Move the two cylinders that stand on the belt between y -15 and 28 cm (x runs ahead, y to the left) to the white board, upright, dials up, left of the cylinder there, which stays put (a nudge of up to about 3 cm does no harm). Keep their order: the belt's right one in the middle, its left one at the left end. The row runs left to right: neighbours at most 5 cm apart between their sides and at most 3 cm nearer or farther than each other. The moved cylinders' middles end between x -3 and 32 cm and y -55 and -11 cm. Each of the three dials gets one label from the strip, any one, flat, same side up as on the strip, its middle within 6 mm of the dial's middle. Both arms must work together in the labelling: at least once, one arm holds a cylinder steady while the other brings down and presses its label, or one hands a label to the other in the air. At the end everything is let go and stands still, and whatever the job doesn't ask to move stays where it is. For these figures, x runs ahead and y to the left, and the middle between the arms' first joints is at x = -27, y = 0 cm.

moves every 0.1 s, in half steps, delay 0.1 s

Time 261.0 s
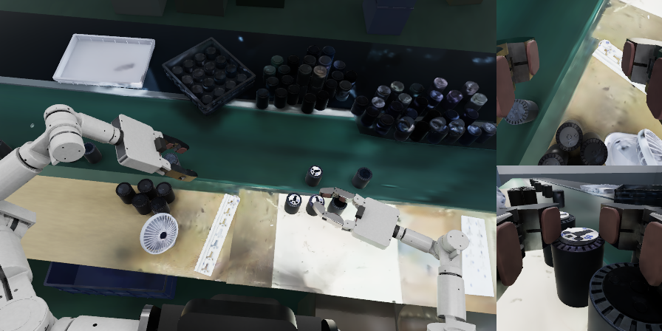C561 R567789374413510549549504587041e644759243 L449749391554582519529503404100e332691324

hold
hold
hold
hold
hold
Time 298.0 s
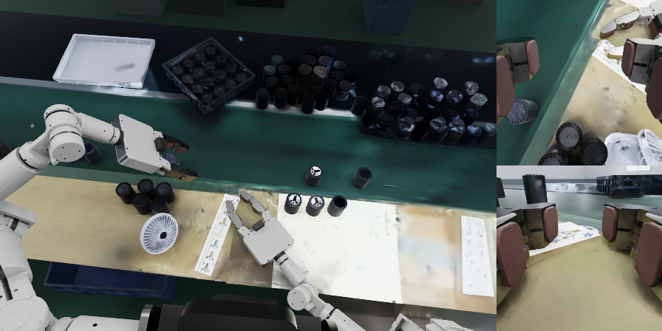C561 R489810383443506582582504557058e606775239 L449749391554582519529503404100e332691324

R498498499500500500495
R498498499500500500496
R499500497500500500495
R500500500500500500511
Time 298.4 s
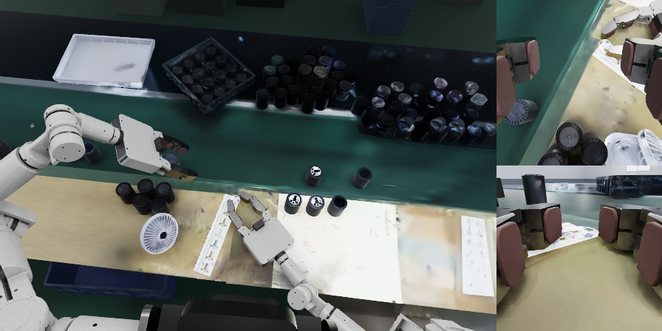C561 R489810383443506582582504557044e606775239 L449749391554582519529503404102e332691324

R500502500
R500500500500500500512
hold
R500500500500500500508
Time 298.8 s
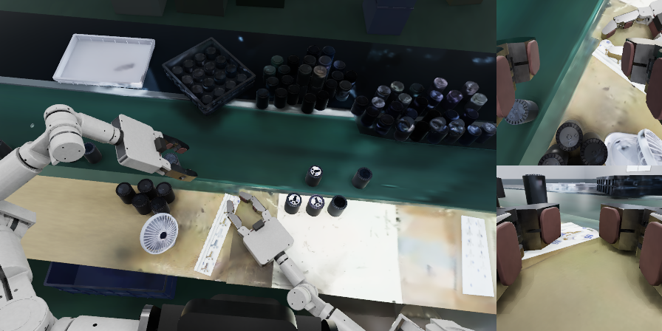C561 R489810383443506582582504557041e606775239 L449749391554582519529503404101e332691324

hold
R500500500500500500505
R500500500500500500505
hold
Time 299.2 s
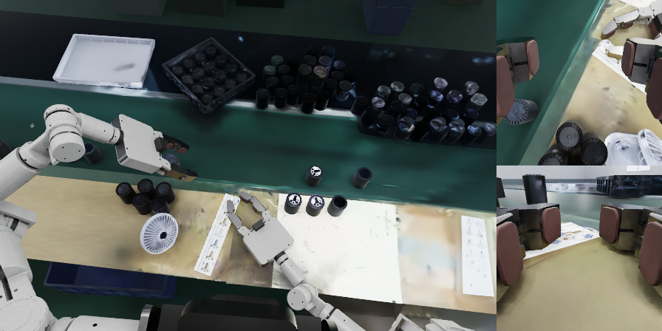C561 R489810383443506582582504557042e606775239 L449749391554582519529503404101e332691324

R500500500500500500505
R500500500500500500505
hold
hold
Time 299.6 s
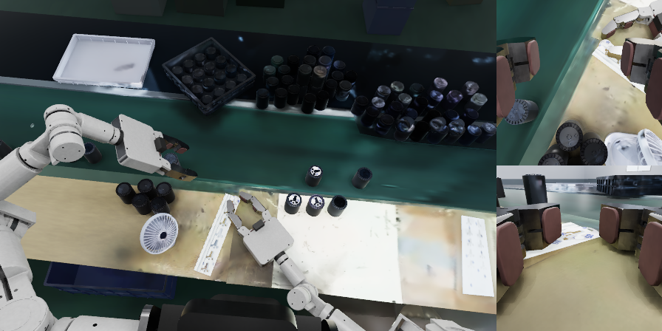C561 R489810383443506582582504557041e606775239 L449749391554582519529503404102e332691324

hold
hold
hold
hold
hold
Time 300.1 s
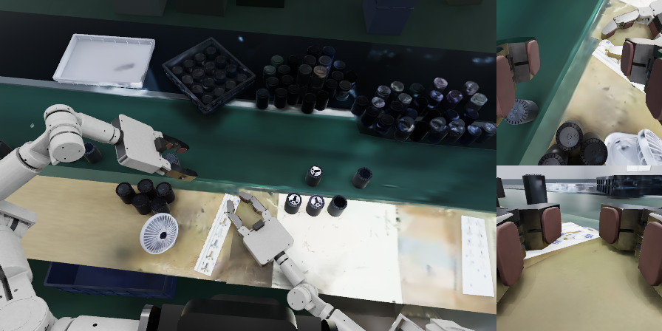C561 R489810383443506582582504557041e606775239 L449749391554582519529503404102e332691324

hold
hold
hold
hold
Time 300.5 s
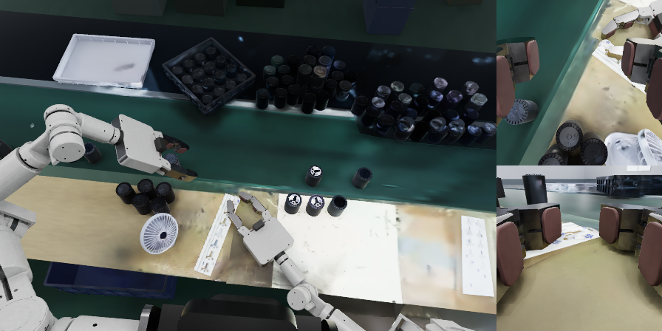C561 R489810383443506582582504557041e606775239 L449749391554582519529503404100e332691324

hold
hold
hold
hold
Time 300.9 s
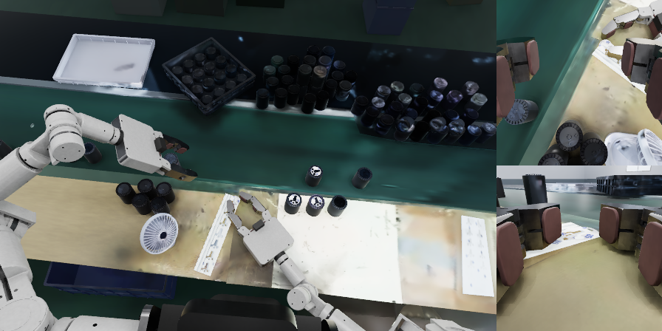C561 R489810383443506582582504557041e606775239 L449749391554582519529503404101e332691324

hold
hold
hold
hold
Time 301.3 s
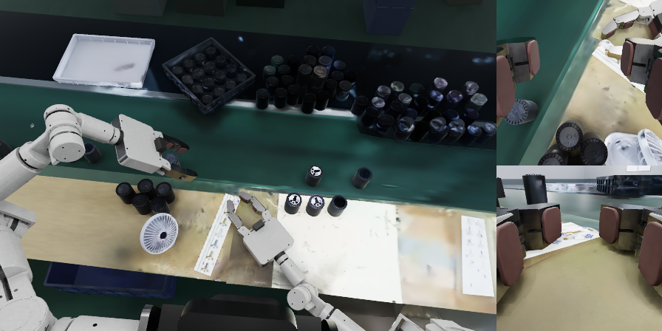C561 R489810383443506582582504557041e606775239 L449749391554582519529503404102e332691324

hold
hold
hold
hold
hold
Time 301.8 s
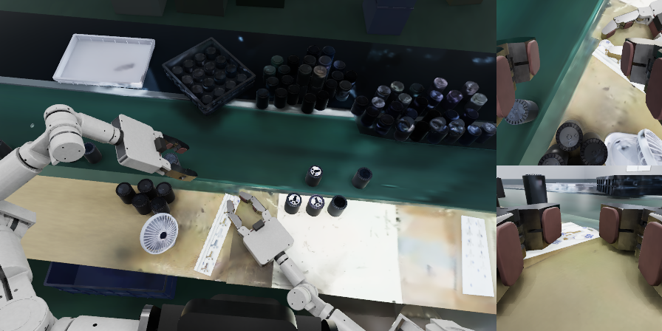C561 R489810383443506582582504557041e606775239 L449749391554582519529503404102e332691324

hold
hold
hold
hold
hold
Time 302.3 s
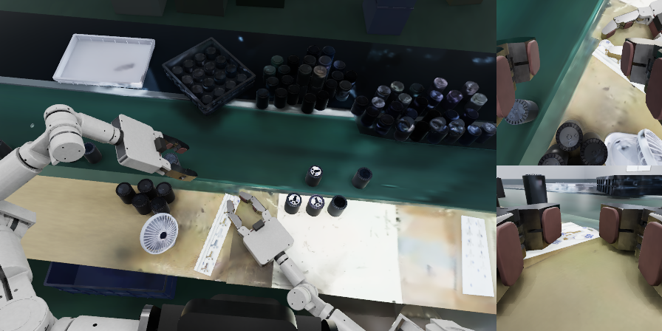C561 R489810383443506582582504557041e606775239 L449749391554582519529503404102e332691324

hold
hold
hold
hold
hold
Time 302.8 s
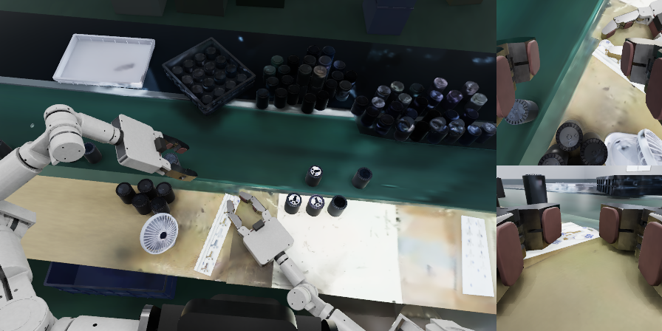C561 R489810383443506582582504557041e606775239 L449749391554582519529503404102e332691324

hold
hold
hold
hold
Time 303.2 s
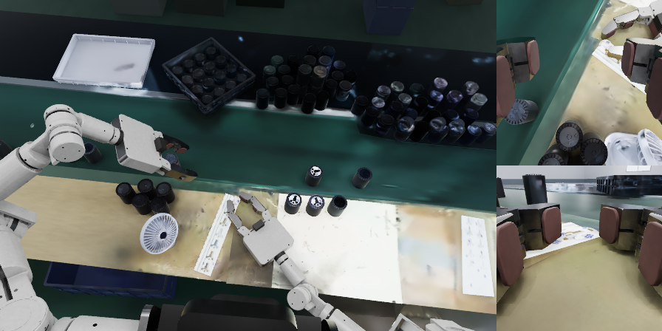C561 R489810383443506582582504557041e606775239 L449749391554582519529503404101e332691324

hold
hold
hold
hold
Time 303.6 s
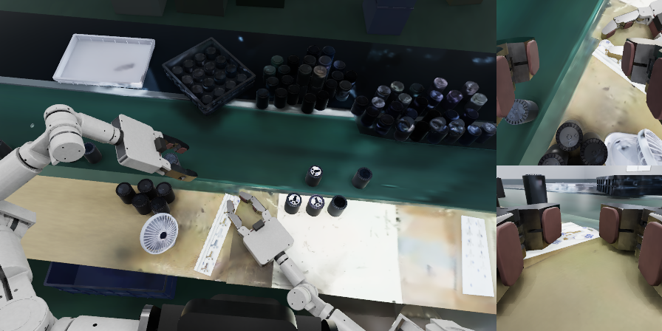C561 R489810383443506582582504557041e606775239 L449749391554582519529503404101e332691324

hold
hold
hold
hold
hold
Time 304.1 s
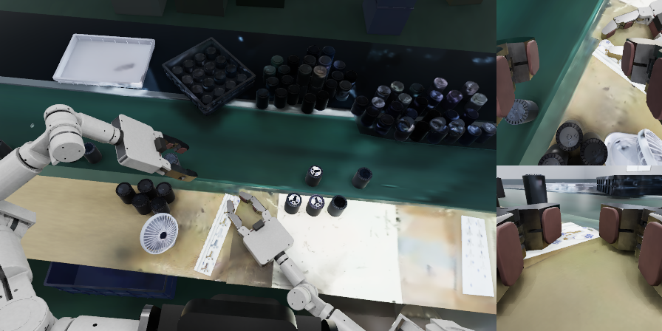C561 R489810383443506582582504557041e606775239 L449749391554582519529503404101e332691324

hold
hold
hold
hold
hold
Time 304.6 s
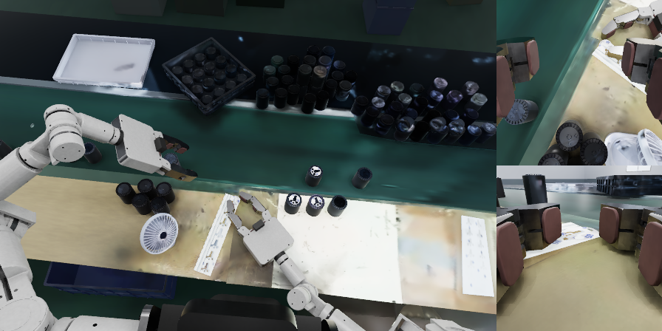C561 R489810383443506582582504557041e606775239 L449749391554582519529503404101e332691324

hold
hold
hold
hold
hold
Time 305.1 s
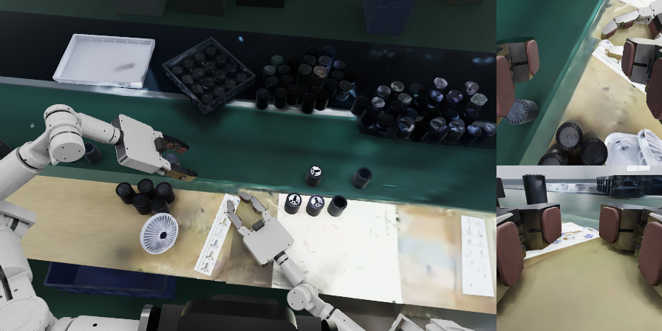C561 R489810383443506582582504557041e606775239 L449749391554582519529503404101e332691324

hold
hold
hold
hold
